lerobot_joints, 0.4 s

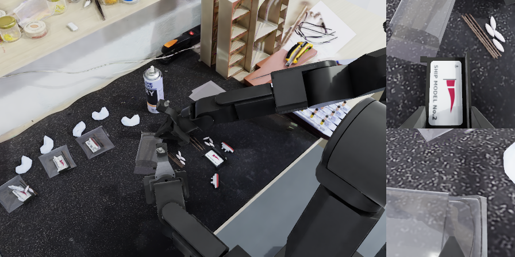R joints -44 -10 63 -38 -36 2 19, 552 178 21, 55 59 -59, 72 -69 -1, 0. L joints -1 -28 5 93 31 -36 -51, 403 281 56, 59 -39 -71, -55 -83 0, 33. Camera -66 626 920, 48 -45 -75, -69 -72 0
{"right_j1.pos": -43.8, "right_j2.pos": -10.3, "right_j3.pos": 63.3, "right_j4.pos": -37.9, "right_j5.pos": -36.1, "right_j6.pos": 1.6, "right_j7.pos": 18.7, "right_grip.pos": 0, "left_j1.pos": -1.1, "left_j2.pos": -27.7, "left_j3.pos": 5.2, "left_j4.pos": 93.4, "left_j5.pos": 30.8, "left_j6.pos": -35.8, "left_j7.pos": -50.6, "left_grip.pos": 33}

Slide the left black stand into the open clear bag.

{"right_j1.pos": -43.6, "right_j2.pos": -10.4, "right_j3.pos": 63.4, "right_j4.pos": -37.8, "right_j5.pos": -36.0, "right_j6.pos": 1.1, "right_j7.pos": 19.6, "right_grip.pos": 0, "left_j1.pos": 10.3, "left_j2.pos": -36.8, "left_j3.pos": -0.6, "left_j4.pos": 73.8, "left_j5.pos": 32.3, "left_j6.pos": -54.0, "left_j7.pos": -40.9, "left_grip.pos": 27}
